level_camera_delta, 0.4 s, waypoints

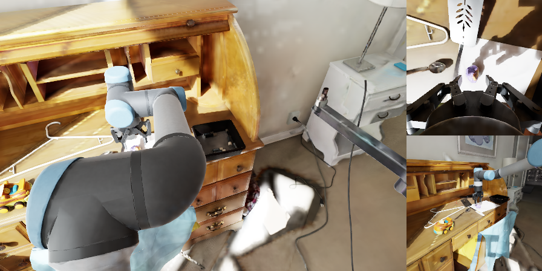R -248 696 674, 0 100 0, 94 0 34, 62. Camera 759, 1 70 72, 100 -1 0

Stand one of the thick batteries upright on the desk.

R533433509501499500460
